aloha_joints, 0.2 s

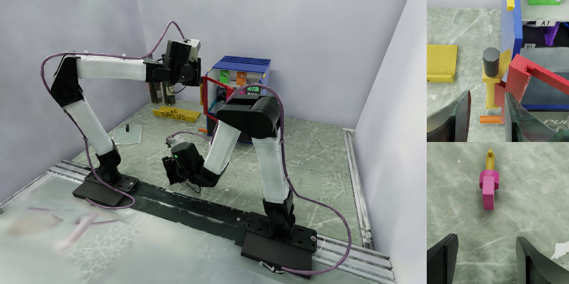R joints 84 106 33 48 25 11, 106 100 36, 51 77 -38, 84 -54 1, 41. L joints -43 79 67 -5 -42 -12, 374 114 300, 97 2 -23, 2 -100 1, 24. Camera -447 -266 627, 77 29 -58, 35 -94 0
[-0.746, 1.378, 1.162, -0.093, -0.733, -0.211, 0.27, 1.473, 1.855, 0.570, 0.846, 0.434, 0.187, 0.47]

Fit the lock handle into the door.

[-0.746, 1.378, 1.162, -0.093, -0.733, -0.211, 0.27, 1.472, 1.854, 0.572, 0.848, 0.436, 0.187, 0.47]
